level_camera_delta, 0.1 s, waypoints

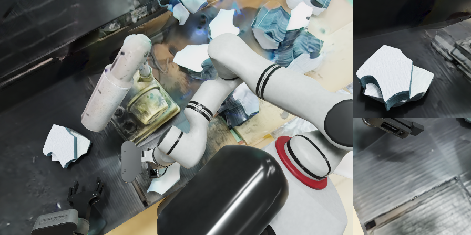R -86 813 14, -28 95 -11, -9 9 99, 18. L -276 798 -42, -13 69 71, 99 1 16, 62. Camera 893, 0 98 21, 100 0 0

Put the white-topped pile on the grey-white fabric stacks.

R486490483499488500482 L528501477500505498501
